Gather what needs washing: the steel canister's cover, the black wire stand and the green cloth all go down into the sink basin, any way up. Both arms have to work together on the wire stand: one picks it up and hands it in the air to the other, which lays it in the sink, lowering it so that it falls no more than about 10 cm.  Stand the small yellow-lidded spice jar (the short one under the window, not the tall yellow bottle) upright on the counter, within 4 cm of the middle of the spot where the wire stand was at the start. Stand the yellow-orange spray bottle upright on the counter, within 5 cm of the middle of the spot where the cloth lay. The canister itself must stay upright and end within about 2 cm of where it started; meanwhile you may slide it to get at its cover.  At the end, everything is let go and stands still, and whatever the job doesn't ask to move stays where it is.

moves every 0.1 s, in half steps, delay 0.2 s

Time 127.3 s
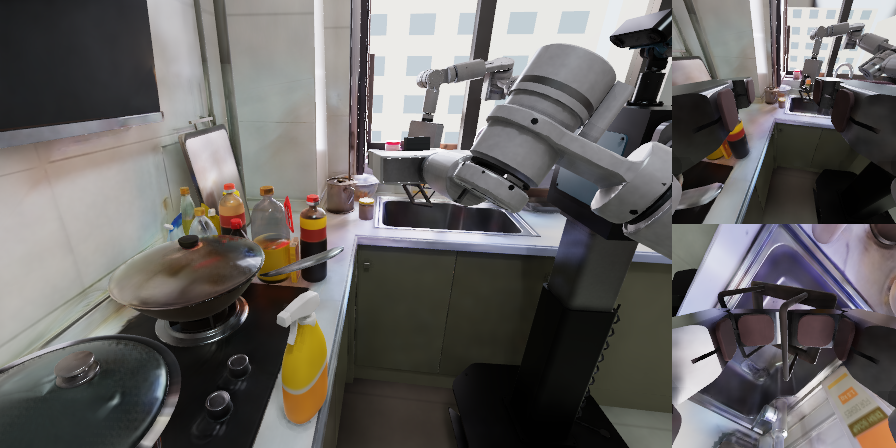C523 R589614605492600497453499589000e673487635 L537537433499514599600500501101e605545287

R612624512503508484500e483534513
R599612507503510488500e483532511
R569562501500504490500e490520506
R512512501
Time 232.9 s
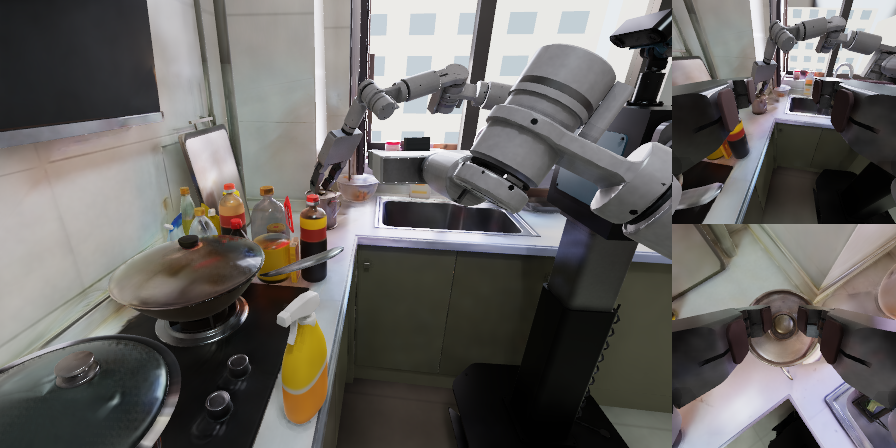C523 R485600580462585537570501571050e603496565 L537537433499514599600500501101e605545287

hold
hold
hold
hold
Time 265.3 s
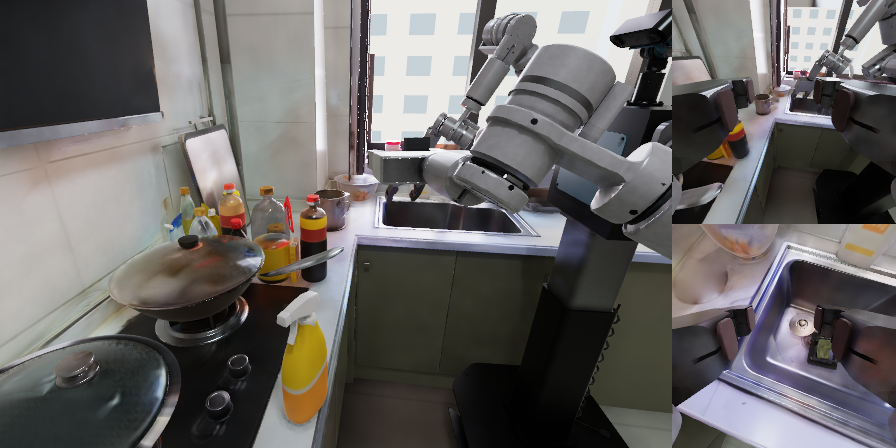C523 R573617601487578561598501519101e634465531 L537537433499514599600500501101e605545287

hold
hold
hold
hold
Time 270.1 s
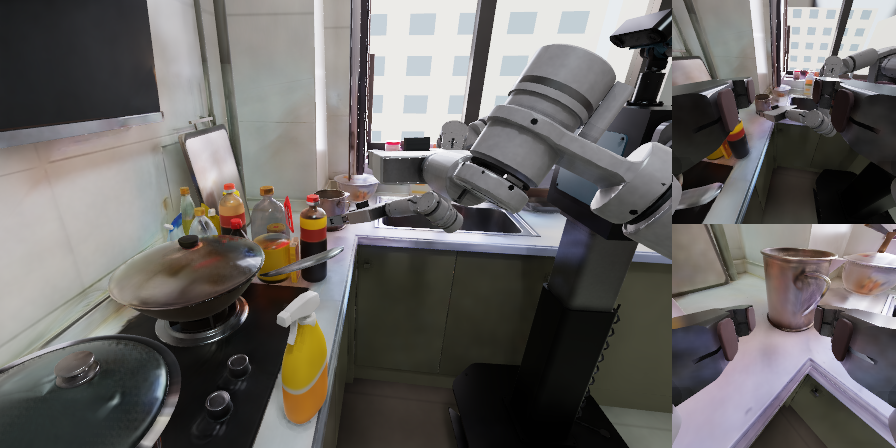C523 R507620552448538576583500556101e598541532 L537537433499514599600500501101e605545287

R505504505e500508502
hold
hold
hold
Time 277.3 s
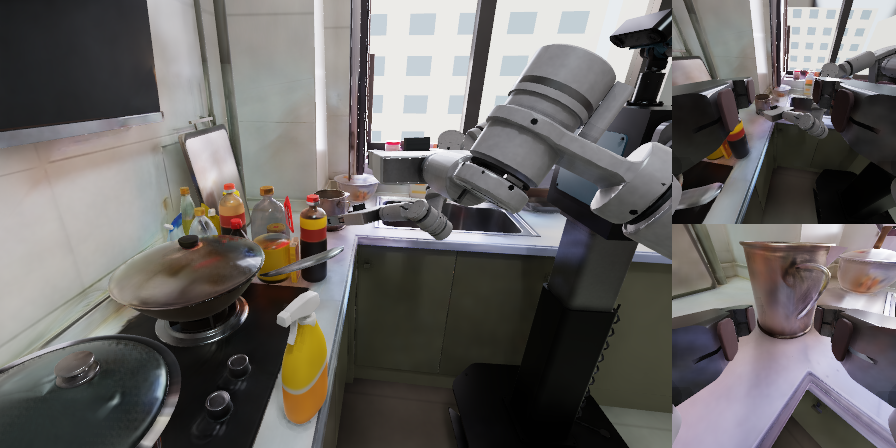C523 R504625561450536579585501553101e597548535 L537537433499514599600500501101e605545287

R489512524
R493508515
R500502518500502500500
R507500524502504500500
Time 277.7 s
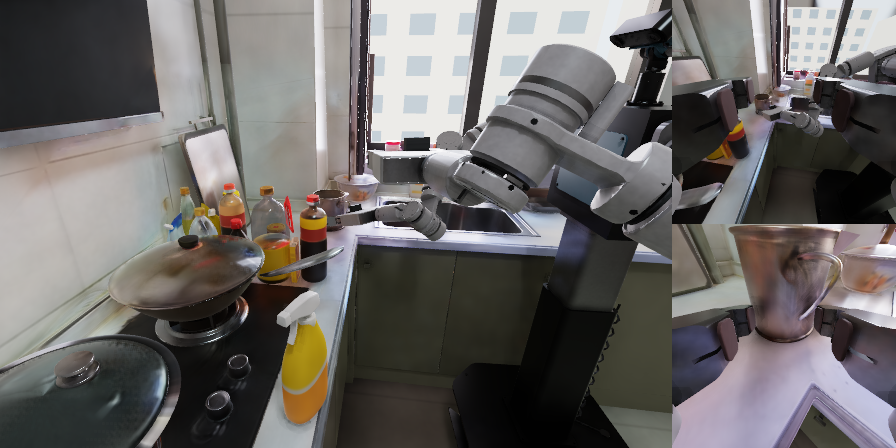C523 R502627565450536579585501553101e597549538 L537537433499514599600500501101e605545287

R508500528
R509502526504504501500
R508500528503506503500e500518510
R508500528503504503500
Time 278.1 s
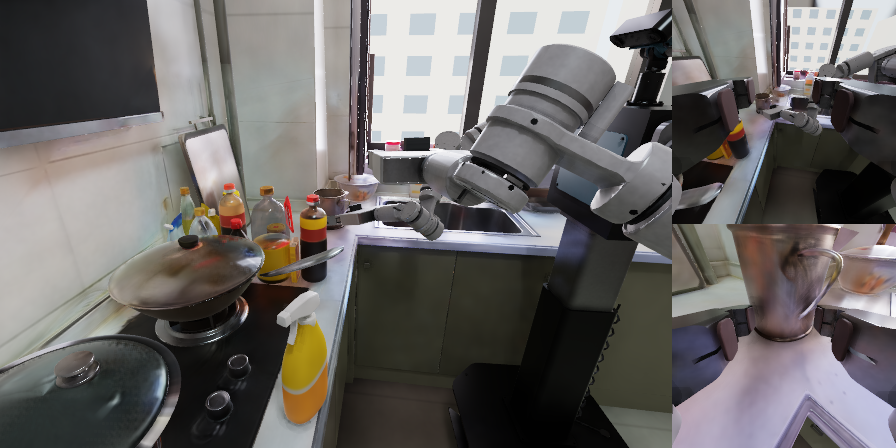C523 R503627570452535580586500551101e596550540 L537537433499514599600500501101e605545287

R506504520
R506502522502504500500
R507500524502506500500
R509500526504504501500
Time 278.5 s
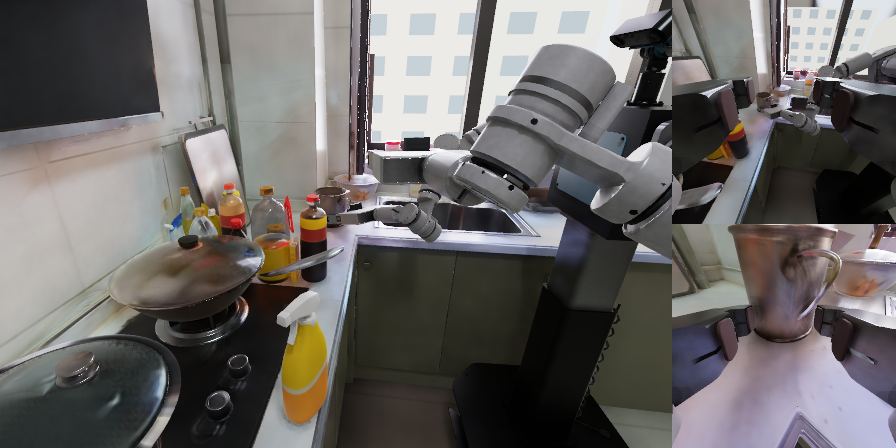C523 R504627575453532582587501549101e596552542 L537537433499514599600500501101e605545287

R508500528503504503500
R508500530503504503500
R509502526504504501500
R506502520
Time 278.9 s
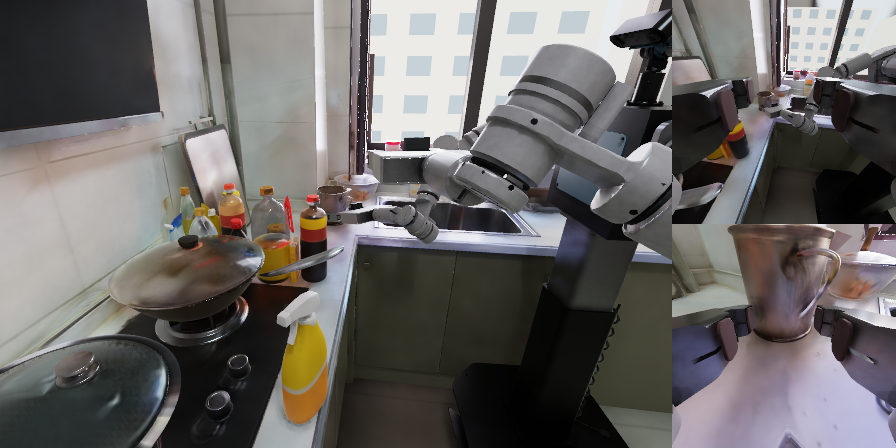C523 R505627580456530585589501546101e596553543 L537537433499514599600500501101e605545287

R506500520502504500500
R507498526503504503500
R508500528503504503500
R508502530504504501500
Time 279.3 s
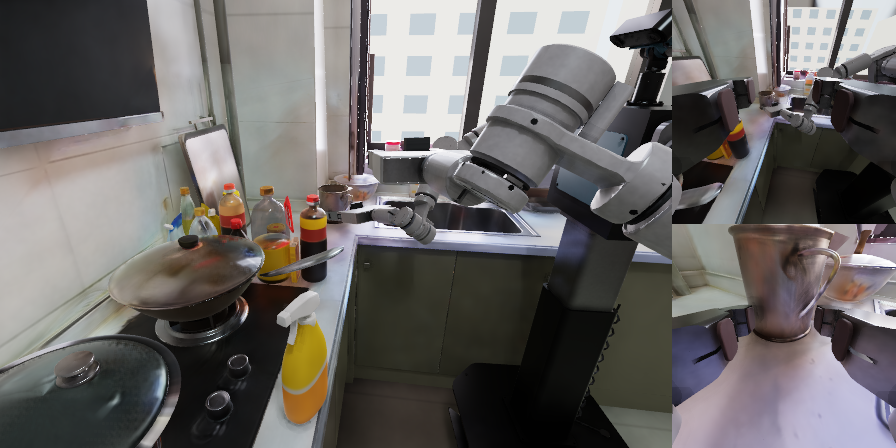C523 R507627585458528586590500544101e596555545 L537537433499514599600500501101e605545287

R508500528504504501500
R508500528503504503500
R506500520
R504500521500504500500
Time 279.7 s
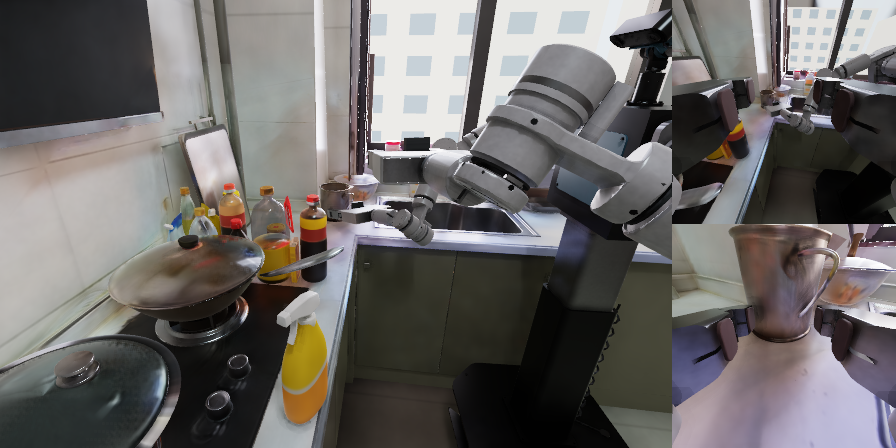C523 R508627591460525588591500541101e597556546 L537537433499514599600500501101e605545287

R502500527500506500500
R501500531500508500500
R502500529500508500500
R502500527500506500500
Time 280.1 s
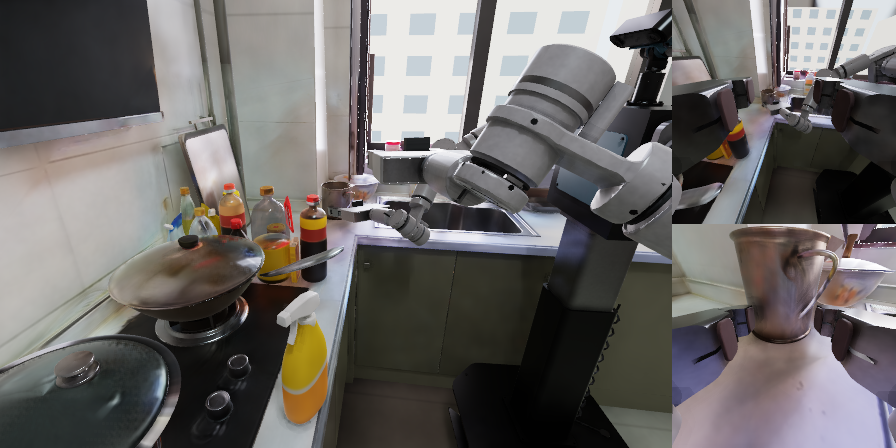C523 R509627596463524590593501538101e597557548 L537537433499514599600500501102e605545287

R503500525500506500500
R502500527
R502502527
R504500529500502500500
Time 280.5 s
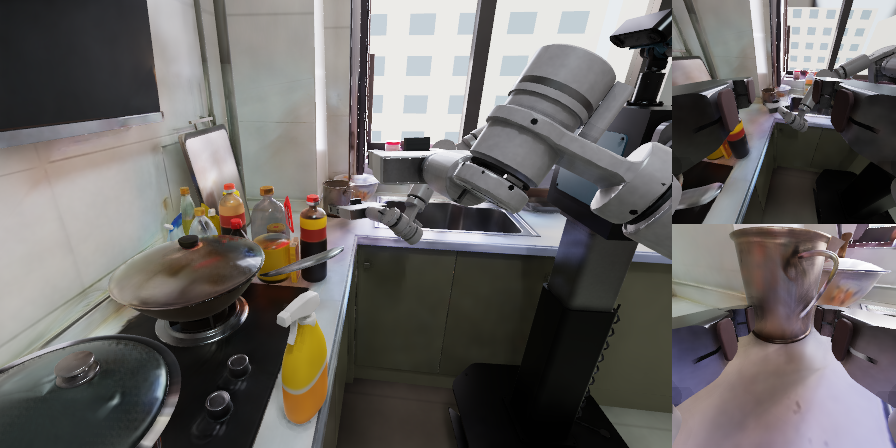C523 R509627602467524591594501534101e597558548 L537537433499514599600500501101e605545287

R504500529
R502500519
R502500521500502500500
R503500525
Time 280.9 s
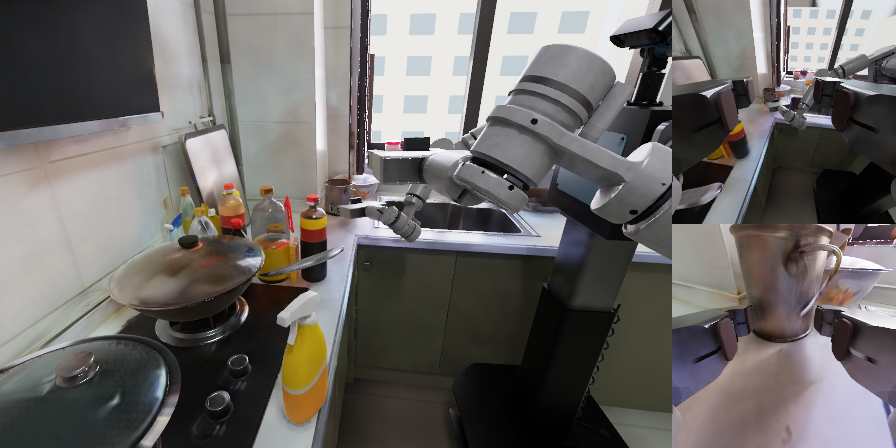C523 R510628607468524592595500533101e596557552 L537537433499514599600500501101e605545287

R504500529500504500500
R502498529e500500510
R502500517
R505500495
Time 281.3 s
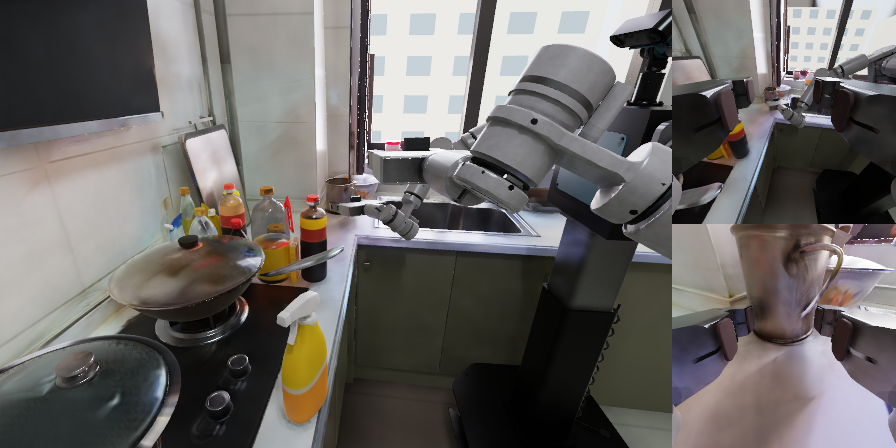C523 R511627612470524592595501531101e596557555 L537537433499514599600500501102e605545287

R507500479
R508500473
R505500479
R510484465
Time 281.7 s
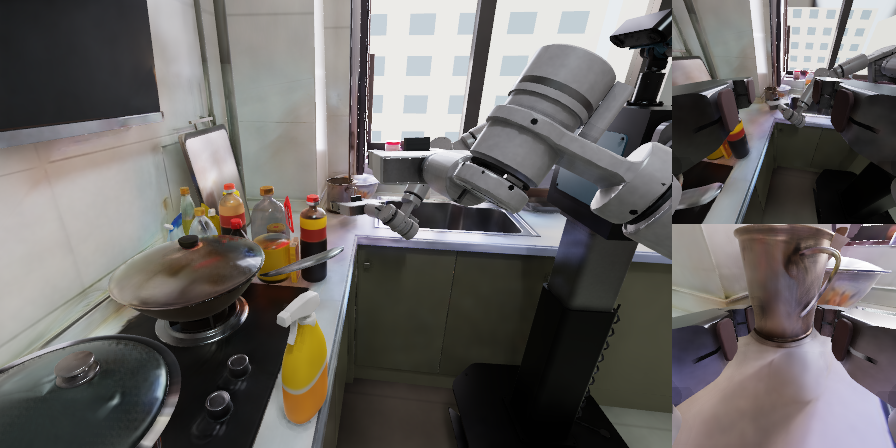C523 R512627612471524593595500530101e596556555 L537537433499514599600500501101e605545287

R516466444
R516460434
R516460436
R508476463
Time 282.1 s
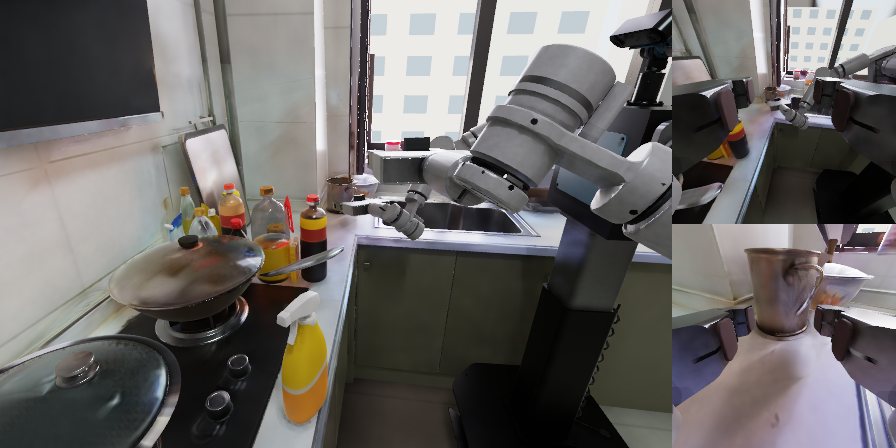C523 R515623603471524593595500530101e596554551 L537537433499514599600500501101e605545287

R501494488
hold
hold
hold
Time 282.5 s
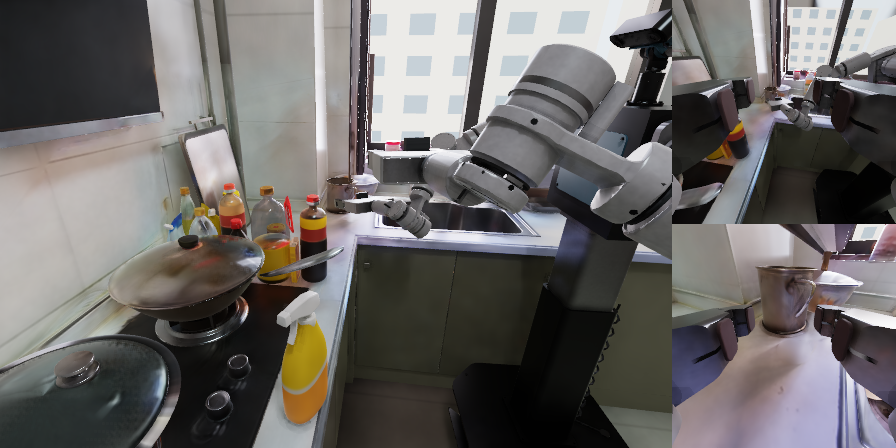C523 R516618596470524592595500531101e596552548 L537537433499514599600500501102e605545287

hold
hold
hold
hold
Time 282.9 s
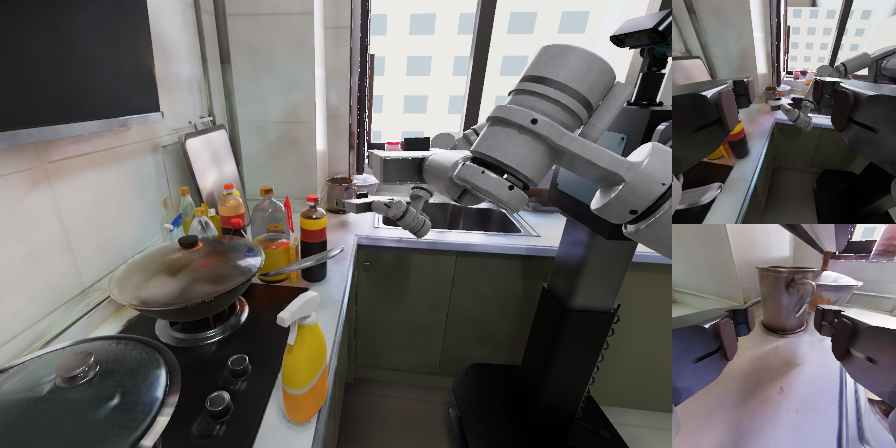C523 R516618596470524592595500531101e596552548 L537537433499514599600500501101e605545287

hold
hold
hold
hold
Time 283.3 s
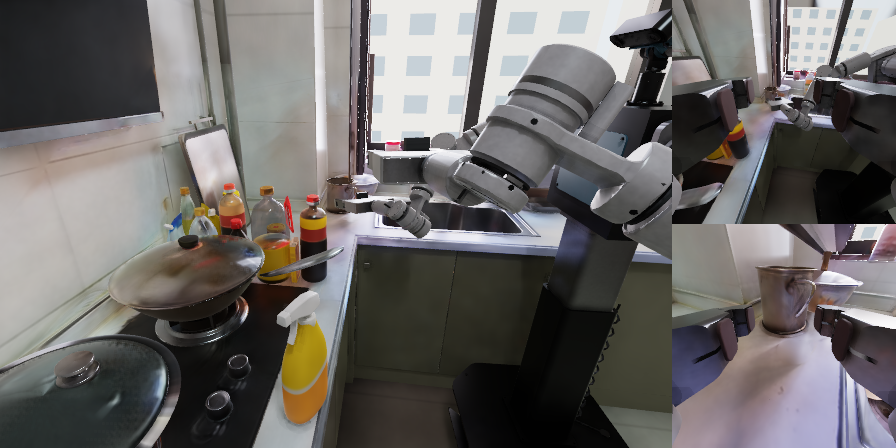C523 R516618596470524592595500531101e596552548 L537537433499514599600500501101e605545287

hold
hold
hold
hold
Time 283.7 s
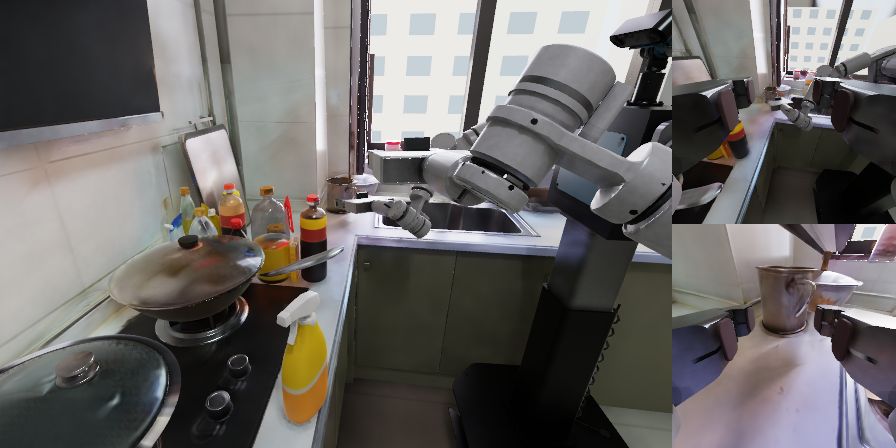C523 R516618596470524592595500531101e596552548 L537537433499514599600500501101e605545287

hold
hold
hold
hold
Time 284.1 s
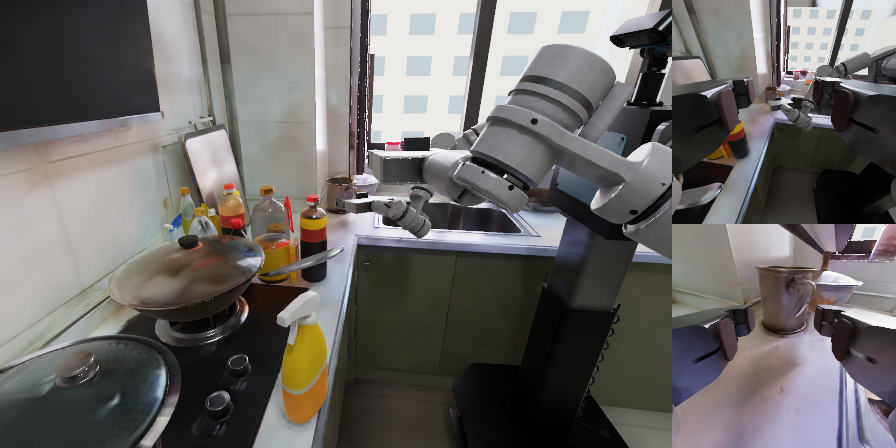C523 R516618596470524592595500531101e596552548 L537537433499514599600500501101e605545287

hold
hold
hold
hold
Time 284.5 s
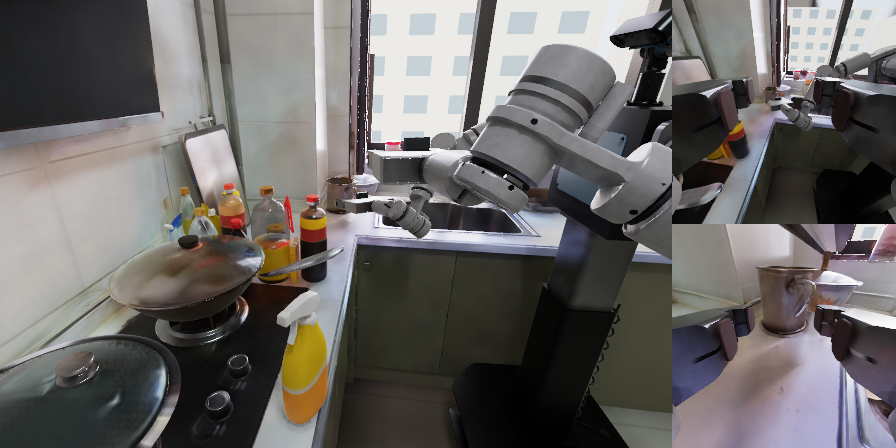C523 R516618596470524592595500531101e596552548 L537537433499514599600500501101e605545287

hold
hold
hold
hold
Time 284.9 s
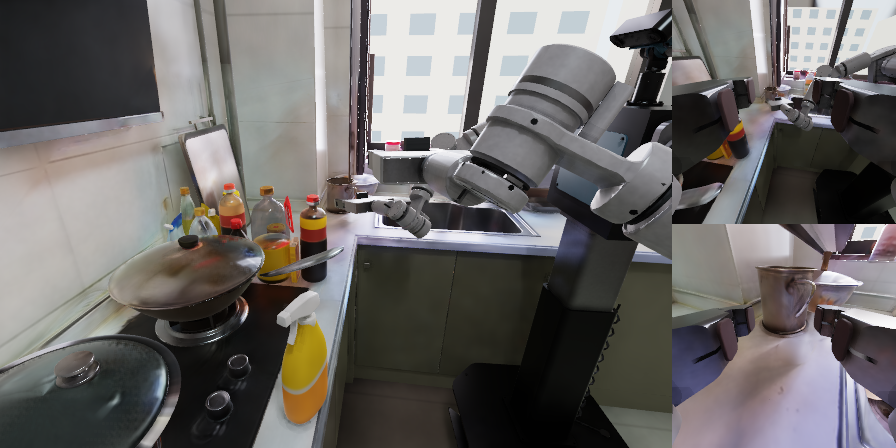C523 R516618596470524592595500531101e596552548 L537537433499514599600500501101e605545287

hold
hold
hold
hold
